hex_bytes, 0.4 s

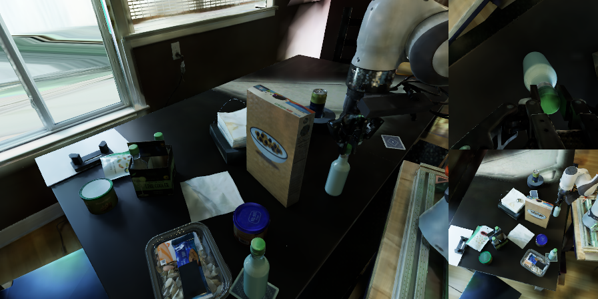R 306 388 520, 0 100 0, -99 0 -16, 26. Camera 545, -2 59 81, 100 4 0

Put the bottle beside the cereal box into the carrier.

7F48057AC7FE80C801FF9
